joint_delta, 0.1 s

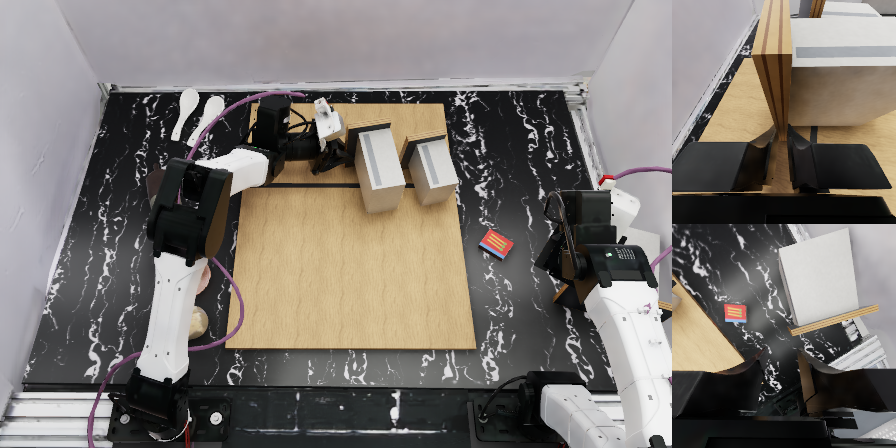R joints 1 52 46 -51 23 26, 215 -358 149, 51 -40 -77, -56 -82 5, 45. L joints -18 138 95 17 56 32, 523 4 58, 24 -94 -24, -97 -20 -16, 13. Camera -185 28 953, 51 0 -86, 0 -100 0

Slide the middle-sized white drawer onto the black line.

R469467489516487502501 L503502498497481504493
